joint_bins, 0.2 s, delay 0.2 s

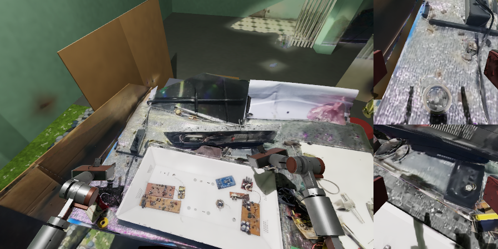R joints 111 -77 -91 -77 18 57 -21, 601 -379 135, 67 6 -74, 25 -96 15, 84. L joints -82 -90 104 -100 16 46 -18, 557 412 114, 74 0 -68, -1 -100 -1, 84. Torso joints 140. Base. Camera 62 -2 922, 70 -1 -72, -1 -100 0

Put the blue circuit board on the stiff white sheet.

136 124 105 129 128 148 91 255 128 128 128 128 128 128 128 255 128 128 128 128
